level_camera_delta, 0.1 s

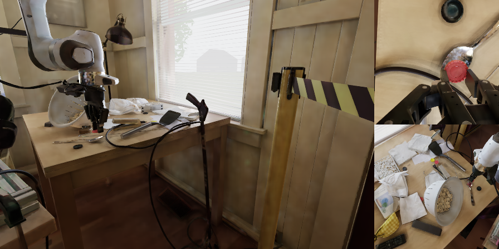R -349 232 740, -3 100 1, -80 -3 60, 30. Camera 283, 0 28 96, 100 0 0

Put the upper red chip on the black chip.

R461511444499498497484
